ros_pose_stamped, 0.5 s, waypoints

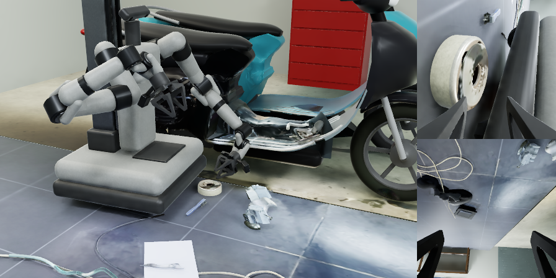R 278 -261 474, 58 -5 -81, 3 100 -3, 89. L 277 166 66, -38 -86 -34, -13 -31 94, 40. Camera 848 -1605 905, -31 89 -34, 94 33 0
right_pose: {position: {x: 0.2776, y: -0.2614, z: 0.4738}, orientation: {x: 0.012, y: 0.952, z: -0.021, w: 0.306}}
right_gripper: {position: 0.0890}
left_pose: {position: {x: 0.2765, y: 0.1665, z: 0.0661}, orientation: {x: 0.800, y: -0.168, z: -0.120, w: 0.563}}
left_gripper: {position: 0.0404}

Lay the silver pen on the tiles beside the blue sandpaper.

left_pose: {position: {x: 0.2968, y: 0.2018, z: 0.1250}, orientation: {x: 0.801, y: -0.171, z: -0.117, w: 0.562}}
left_gripper: {position: 0.0900}
